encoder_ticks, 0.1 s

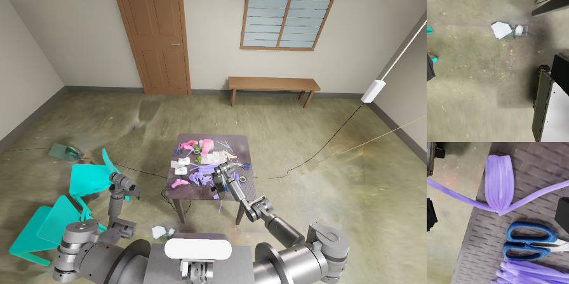R joints 150 -100 -102 -42 -5 107 -80, 506 -84 67, 2 -7 -100, 94 34 0, 96. L joints 56 72 -86 -107 -14 140 -21, 426 533 120, 5 1 -100, -1 -100 -1, 96. Camera -127 -32 1306, 68 0 -73, 1 -100 2
3757,906,889,1571,1991,3267,1139,96,2682,2872,1068,825,1892,3640,1809,96

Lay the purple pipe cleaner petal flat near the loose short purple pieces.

3760,904,890,1578,1990,3266,1134,96,2682,2872,1068,825,1892,3640,1809,96
